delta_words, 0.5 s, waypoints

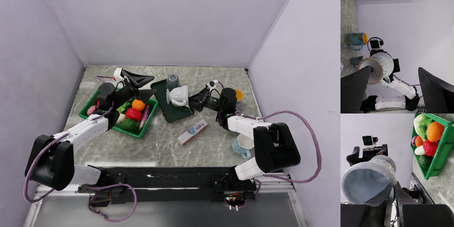R 86 638 459, -87 8 48, 10 99 1, 7. L -68 551 475, 73 -7 68, -3 -100 -7, 88. Camera 863, 2 86 51, 100 -2 0

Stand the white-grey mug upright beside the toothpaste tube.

R right 72 up 6 near 69 tipnear 3 ccw 4 tipright 23 close 7 L right 44 down 40 away 48 tipaway 12 cw 9 tipleft 23
